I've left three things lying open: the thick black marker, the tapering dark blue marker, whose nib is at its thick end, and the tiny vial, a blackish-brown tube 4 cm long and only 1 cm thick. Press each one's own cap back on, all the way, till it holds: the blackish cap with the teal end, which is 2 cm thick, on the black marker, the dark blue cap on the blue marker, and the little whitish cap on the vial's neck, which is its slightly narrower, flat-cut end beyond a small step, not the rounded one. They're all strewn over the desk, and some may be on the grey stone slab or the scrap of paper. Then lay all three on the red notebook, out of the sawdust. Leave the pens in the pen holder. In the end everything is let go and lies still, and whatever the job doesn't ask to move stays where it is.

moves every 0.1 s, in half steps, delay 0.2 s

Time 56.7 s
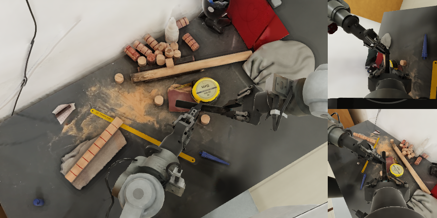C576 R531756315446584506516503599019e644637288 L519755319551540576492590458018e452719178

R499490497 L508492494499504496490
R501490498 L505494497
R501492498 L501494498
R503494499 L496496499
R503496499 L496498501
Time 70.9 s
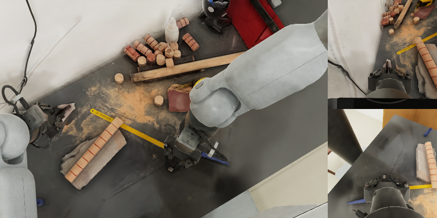C576 R498775280474590465414495550013e582644330 L428774320519588543562523425010e426712201

R504502501500500500489 L497504497499498502490
R504502501500502500489 L499504497500500500490
R504502501 L499504497
R504502499 L497504497
R504502499 L499504497
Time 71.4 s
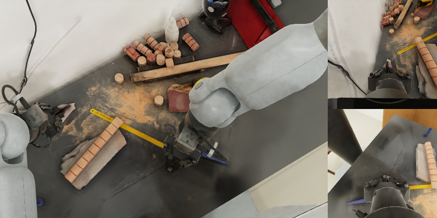C576 R498775280474590465414494551012e583643330 L427774321519588543562523425010e427712201

L499504497
L499504497
L499502497
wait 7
R510484514499504497490 L519488500501502503490
R520466530499510497490 L538474500503504503490
R517458545500518500490 L566466505511512504490
R513462551499524502490 L573460514520516504490
R513470542497522501490 L570468512518514504490
R513472542497524501490 L568470512518514504490
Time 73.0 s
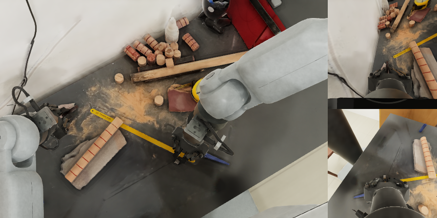C576 R504770286472590467420498560012e591640328 L437771320519587546558528424010e429713198

R511472544498524499490 L573468514522518505490e532514479
R510474546500524500490 L577470510520518504490e535514478
R509474543499522502490 L577470510520516504490
R509474543499524502490 L573470514522516505490
R509476543499524502490 L577472509520516504490
